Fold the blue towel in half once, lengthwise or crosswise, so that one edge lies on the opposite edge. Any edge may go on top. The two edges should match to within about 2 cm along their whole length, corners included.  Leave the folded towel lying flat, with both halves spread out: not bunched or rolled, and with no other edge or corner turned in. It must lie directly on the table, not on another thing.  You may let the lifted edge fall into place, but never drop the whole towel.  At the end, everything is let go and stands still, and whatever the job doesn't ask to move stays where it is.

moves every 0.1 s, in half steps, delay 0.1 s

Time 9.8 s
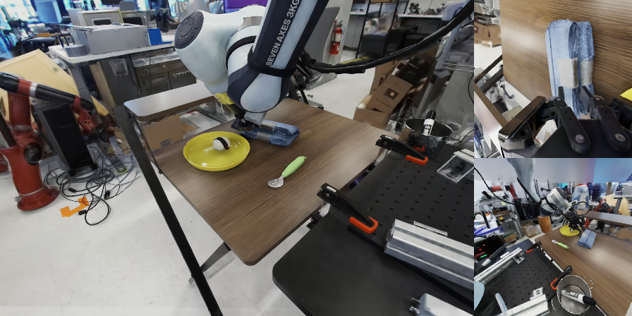C535 R514578406539575553454566440030e552451308

R495398481487504506500
R501410481485502505500
R509434478486502503500
R518468475487502501500
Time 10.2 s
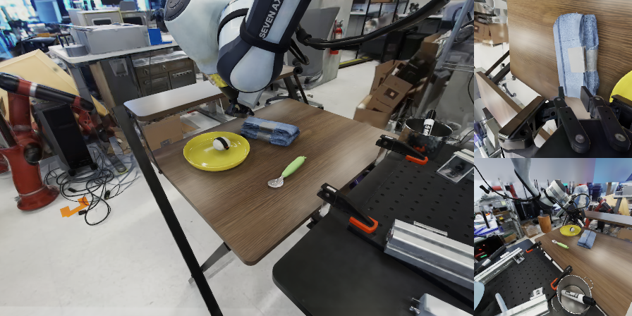C535 R510567407537576553452565441030e554446307

R522494476488502498500
R521502478488500498500
R517502479488500498500
R512498481490500498500
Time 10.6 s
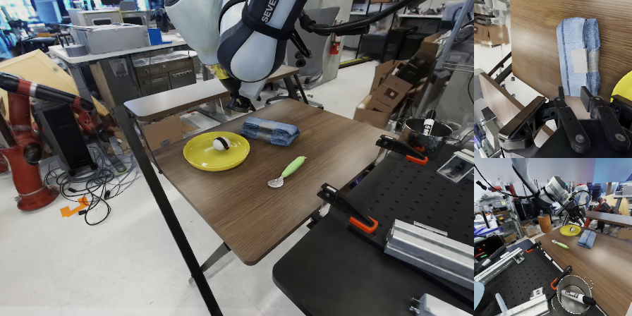C535 R512565406537577552452564440030e556443307

R505494487494500500500
R503492493
R501496498
hold
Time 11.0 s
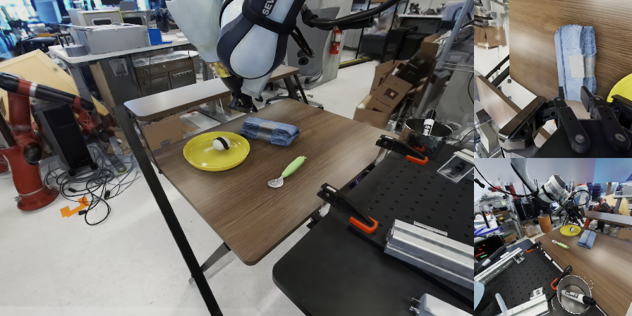C535 R513565404538579549452562437030e557441307

hold
R501504503
hold
hold
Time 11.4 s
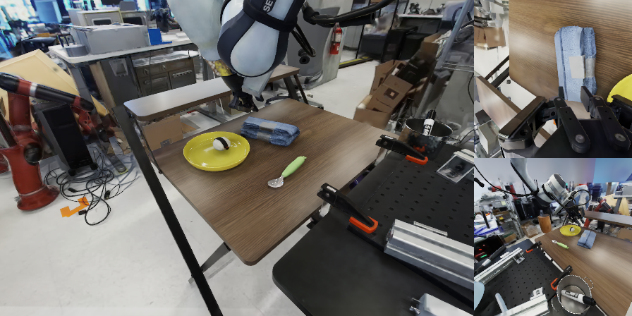C535 R513565404538579548452561437030e557441307

hold
R497502503
hold
hold
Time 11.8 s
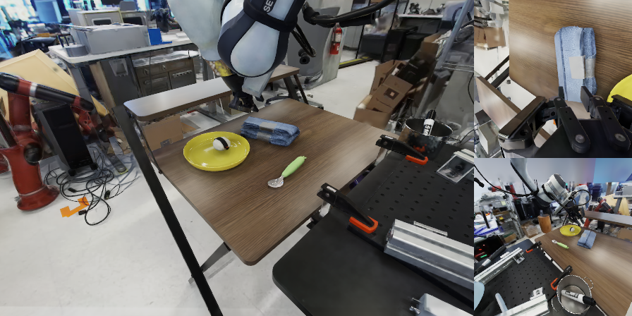C535 R513565404538579548452561437030e557441307

hold
hold
hold
hold
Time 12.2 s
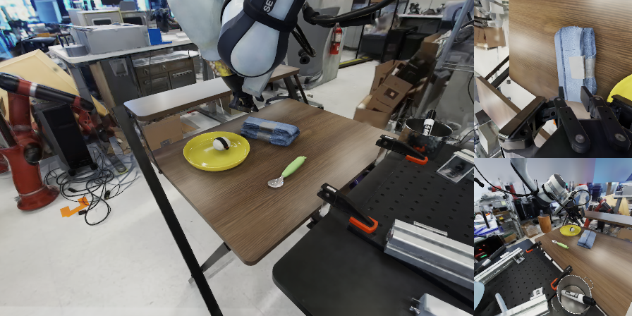C535 R513565404538579548452561437030e557441307

hold
hold
R497502503
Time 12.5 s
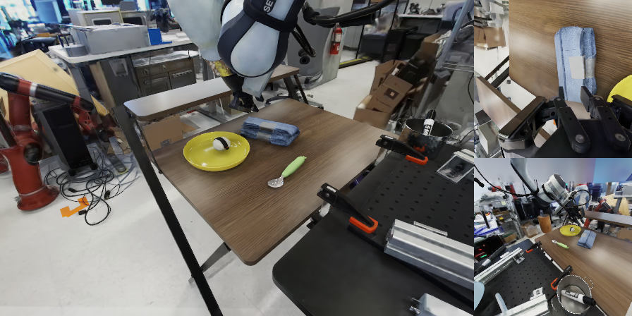C535 R513565404538579548452561437030e557441307

R497500503
R497500503
done
